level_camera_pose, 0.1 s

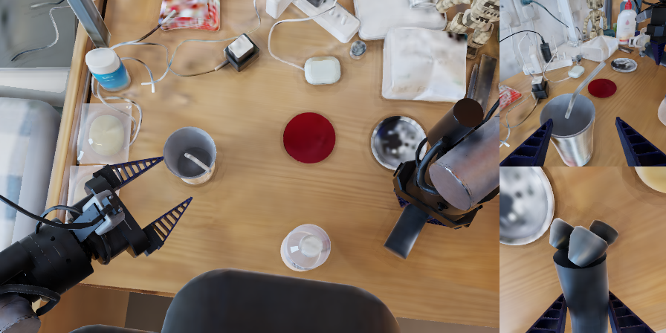R 255 1076 110, -4 100 -5, 85 1 -53, 40. L -108 976 141, 78 24 58, 58 6 -81, 68. Camera 1119, 0 99 16, 100 0 0
R564769278496600495585501447040 L473744285578524558558506419068

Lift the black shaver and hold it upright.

R564769278496600495585501447000 L473744285578524558558507419068
